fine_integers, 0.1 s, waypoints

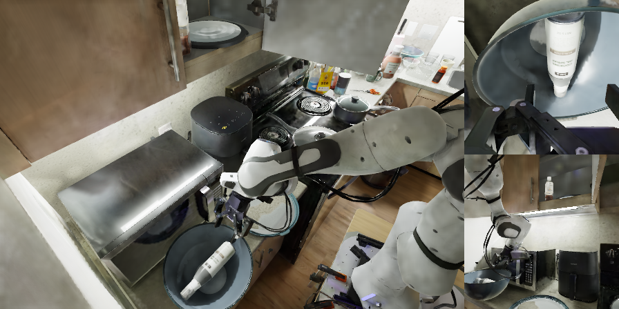R 484 242 184, 5 58 -82, -98 17 6, 75. Camera 235 532 930, 43 -57 -70, -80 -60 0
48427,24205,18422,-16795,20430,5992,7501

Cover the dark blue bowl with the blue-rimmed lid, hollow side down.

47225,15806,19422,-12077,22028,8730,6497
